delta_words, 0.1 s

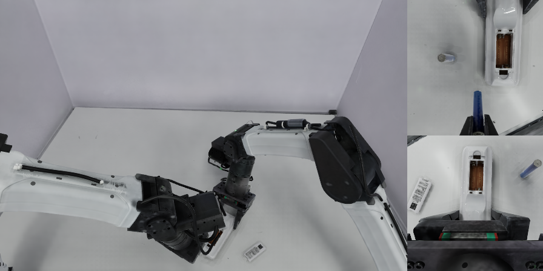R 75 656 405, -20 89 -41, -86 5 51, 50. L -28 591 306, 15 94 32, 85 5 -53, 9. Camera 671, 1 66 76, 100 -2 0

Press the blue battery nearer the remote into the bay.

R left 4 down 1 away 1 tipaway 0 close 11 L right 27 up 11 away 15 tipaway 10 ccw 1 tipright 9 close 8
